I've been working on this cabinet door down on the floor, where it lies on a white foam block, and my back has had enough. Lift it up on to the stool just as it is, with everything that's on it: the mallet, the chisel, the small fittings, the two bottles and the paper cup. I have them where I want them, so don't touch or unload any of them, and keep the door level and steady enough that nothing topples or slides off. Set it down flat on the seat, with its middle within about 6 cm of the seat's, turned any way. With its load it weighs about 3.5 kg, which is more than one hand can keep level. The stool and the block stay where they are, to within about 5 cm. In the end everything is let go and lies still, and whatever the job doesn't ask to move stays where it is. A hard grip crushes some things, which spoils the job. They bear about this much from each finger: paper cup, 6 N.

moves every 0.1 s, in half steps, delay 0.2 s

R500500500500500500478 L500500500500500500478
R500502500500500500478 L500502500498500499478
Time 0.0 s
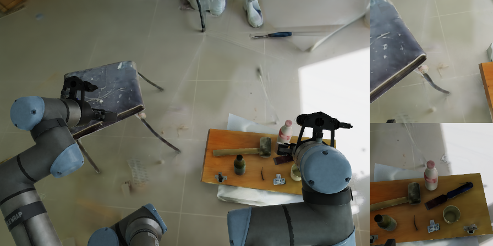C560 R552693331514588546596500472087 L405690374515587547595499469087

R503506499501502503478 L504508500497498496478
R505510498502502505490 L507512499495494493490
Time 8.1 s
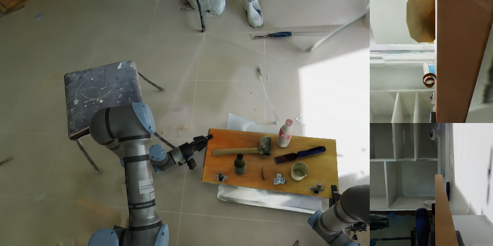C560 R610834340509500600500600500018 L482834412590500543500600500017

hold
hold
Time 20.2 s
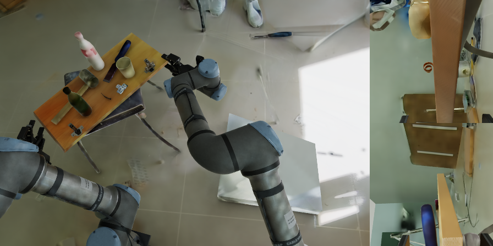C560 R438749474424499566497600499065 L294751407511500599496600501066

R526512473 L499502468
R515512485 L502500483
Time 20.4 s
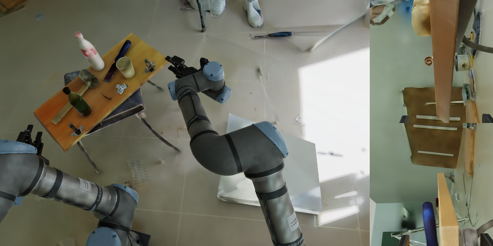C560 R442749470424498566497600499065 L293751402508500600495600501066

R507512490 L504500493
R503512495 L505500496
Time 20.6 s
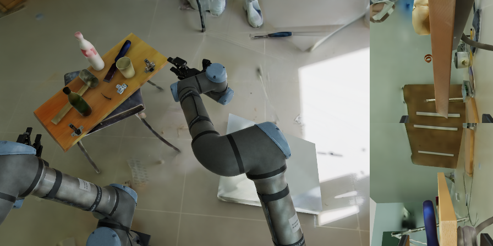C560 R444749469424498566497600499065 L293751399506500600495600500066

R502512496 L504500500
R501510498
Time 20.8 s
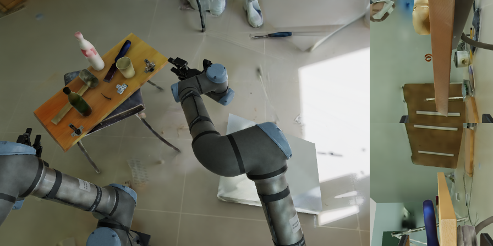C560 R444749468424498566497600499065 L293751399506500600495600500066

R501508498
R501506498
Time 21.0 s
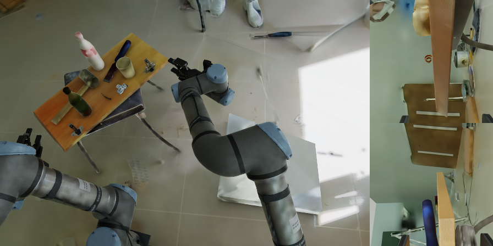C560 R444749468424499566497600499065 L293751399506500600495600500066

R500506500
hold
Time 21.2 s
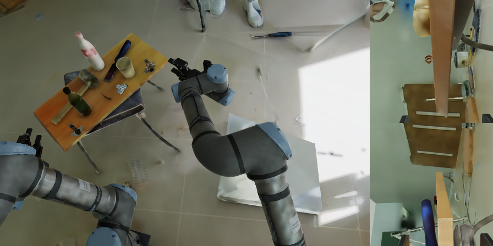C560 R444750468424499566497600498065 L293751399506500600495600500066

hold
hold
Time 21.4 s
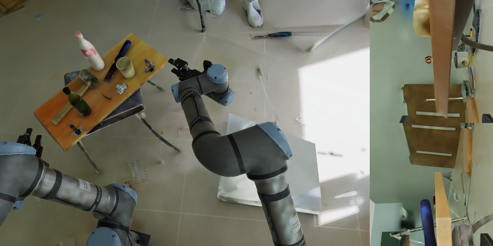C560 R444750468424499566497600498065 L294751399506500600496600500066

hold
hold
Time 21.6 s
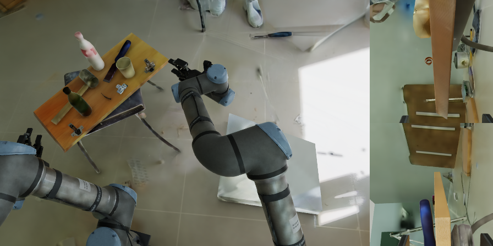C560 R444750468424499566497600498065 L294751399506500600496600500066

hold
R500496500
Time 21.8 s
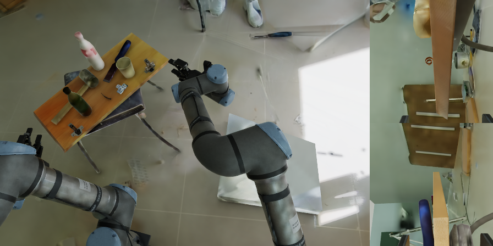C560 R444751468424500566497600498065 L294751399506500600496600500066

hold
hold
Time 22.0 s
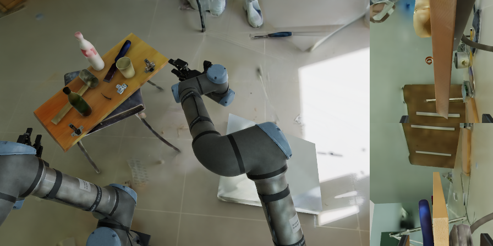C560 R444751468424500566497600498065 L294751399506500600496600500066

hold
hold
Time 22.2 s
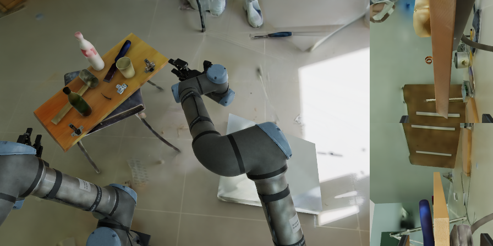C560 R444750468424499566497600498065 L294751399506500600496600500066

hold
hold
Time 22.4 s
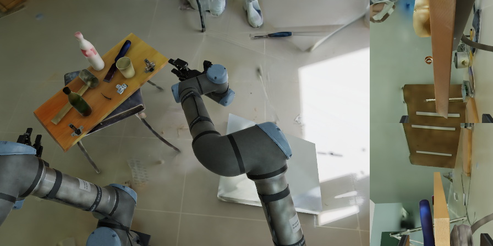C560 R444750468424499566497600498065 L294751399506500600496600500066

hold
hold
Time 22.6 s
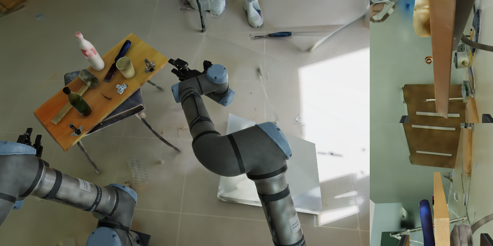C560 R444750468424499566497600498065 L294751399506500600496600500066

hold
hold
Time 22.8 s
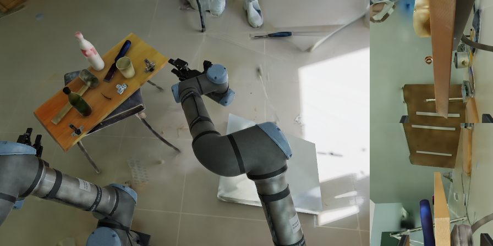C560 R444750468424499566497600498065 L294751399506500600496600500066

hold
hold
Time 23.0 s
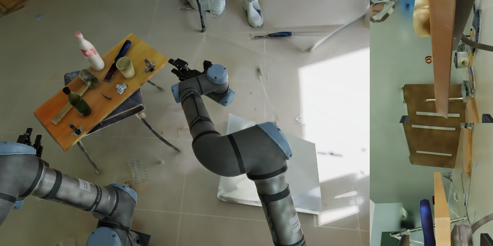C560 R444750468424499566497600498065 L294751399506500600496600500066

done
